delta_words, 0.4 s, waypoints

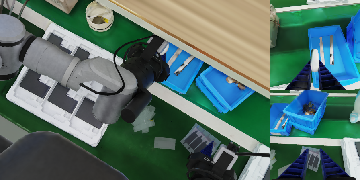R 218 900 12, 35 64 69, 89 1 -46, 30. L 75 930 278, 45 68 58, 80 -1 -61, 17. Camera 1038, 0 98 18, 100 0 0

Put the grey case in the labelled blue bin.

R open 1 L right 80 down 35 away 20 cw 3 close 14
